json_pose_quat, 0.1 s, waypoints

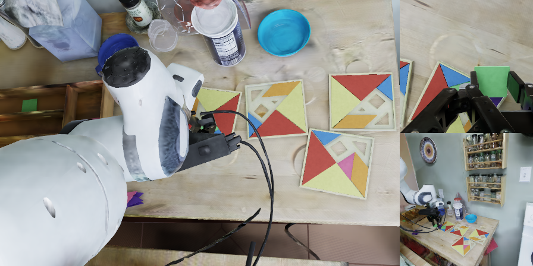R 359 14 64, -4 -1 -100, -34 94 1, 41. Camera 144 -205 856, 28 24 -93, 7 -97 -23
{"arm": {"position": [0.359, 0.014, 0.064], "rotation": [0.019, 0.172, -0.985, -0.001], "gripper": 0.041}}

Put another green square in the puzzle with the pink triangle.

{"arm": {"position": [0.362, -0.026, 0.064], "rotation": [0.002, 0.176, -0.984, 0.001], "gripper": 0.031}}
